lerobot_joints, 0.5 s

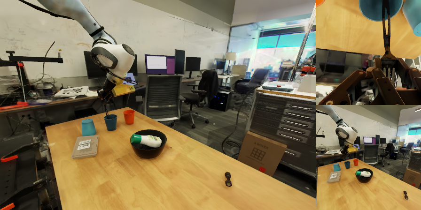R joints 31 29 -17 -113 59 122 -131, 532 276 190, -19 60 -78, -96 -27 2, 26. Camera 281 -483 407, 63 71 -32, 75 -66 1
{"j1.pos": 30.8, "j2.pos": 29.3, "j3.pos": -17.2, "j4.pos": -113.0, "j5.pos": 59.1, "j6.pos": 121.6, "j7.pos": -131.2, "grip.pos": 31}

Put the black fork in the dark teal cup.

{"j1.pos": 29.8, "j2.pos": 34.6, "j3.pos": -15.7, "j4.pos": -110.8, "j5.pos": 63.3, "j6.pos": 124.5, "j7.pos": -135.3, "grip.pos": 0}
